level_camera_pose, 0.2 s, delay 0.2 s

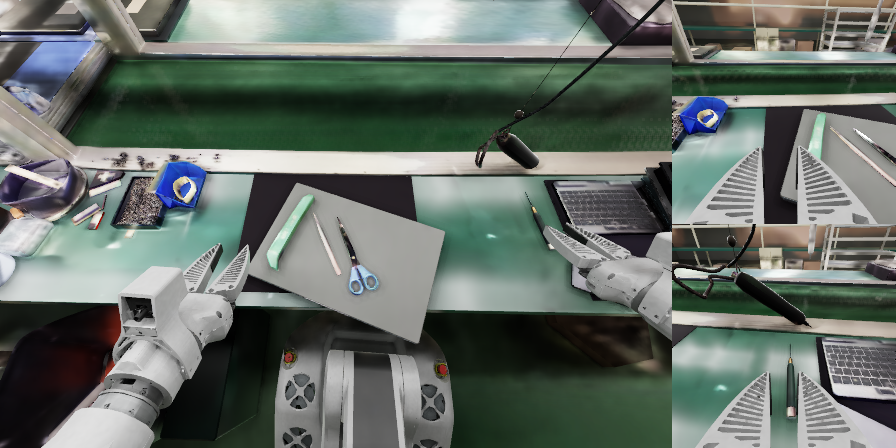R 451 497 238, -9 53 84, 99 0 10, 34. L -194 446 175, 6 53 85, 100 0 -7, 42. Base. Camera 554, -1 89 46, 100 1 0
R613624310491553584599500510034 L452611294506553585600500493042 B500500500

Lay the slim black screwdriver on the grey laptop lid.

R615628314493553584600500509034 L452611294506553585600500493041
